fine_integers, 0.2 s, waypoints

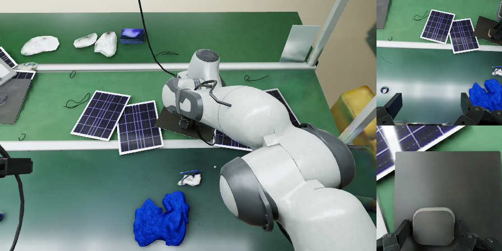R 730 -13 27, 7 18 -98, 94 -34 0, 73. L 345 336 407, 45 -2 -89, 3 -100 4, 88. Camera 115 -12 877, 57 -1 -82, -1 -100 0
72983,-1296,2710,-24761,-17319,-2405,7250,34491,33578,40658,30229,644,7204,8762

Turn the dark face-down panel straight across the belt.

73097,-1312,2634,-24759,-17334,-2407,4798,34491,33578,40658,30229,645,7204,8760
